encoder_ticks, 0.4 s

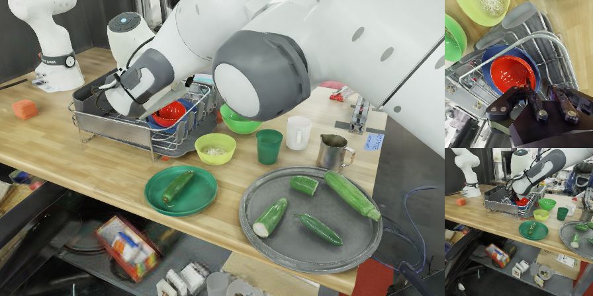R joints 27 66 -18 -59 -5 146 13, 847 203 120, 43 -17 -89, -14 96 -25, 30. Camera -47 369 602, 76 -33 -56, -40 -92 0
2355,2798,1844,1379,1994,3704,2201,30

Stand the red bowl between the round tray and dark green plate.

2352,2807,1843,1390,1994,3703,2206,30
